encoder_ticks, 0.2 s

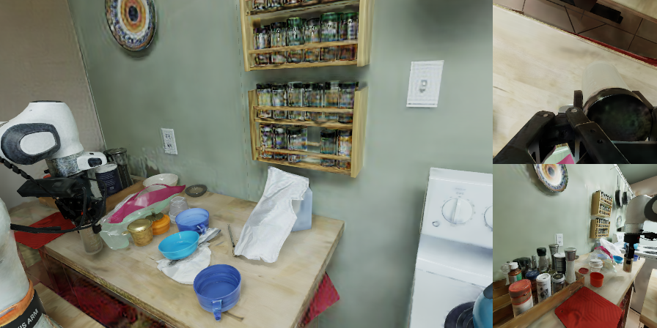R joints -3 -37 45 -172 37 137 -14, 251 150 112, 0 -3 -100, -34 94 -2, 48. Camera -82 -608 527, 78 52 -35, 53 -84 -8
2009,1629,2563,95,2467,3611,1891,48

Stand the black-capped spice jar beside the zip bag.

2002,1699,2578,92,2485,3686,1874,8
